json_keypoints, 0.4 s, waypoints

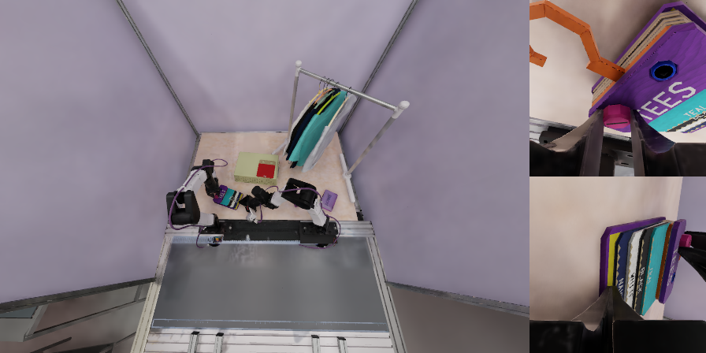R 153 170 17, -19 88 -44, 9 47 88, 0. L 188 321 60, 1 6 -100, 29 -96 -5, 24. Camera -164 -15 962, 47 3 -88, 1 -100 -3
{"right": {"points": [175.5, 64.4, 70.2, 152.3, 164.9, 8.1, 154.1, 174.3, 25.7]}, "left": {"points": [187.4, 314.1, 180.0, 194.8, 299.7, 59.0, 182.0, 342.0, 61.3]}}

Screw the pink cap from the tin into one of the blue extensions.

{"right": {"points": [174.7, 64.0, 70.4, 151.9, 162.8, 5.5, 154.0, 172.6, 22.8]}, "left": {"points": [188.5, 310.9, 180.1, 187.3, 304.6, 59.5, 192.5, 331.5, 61.2]}}
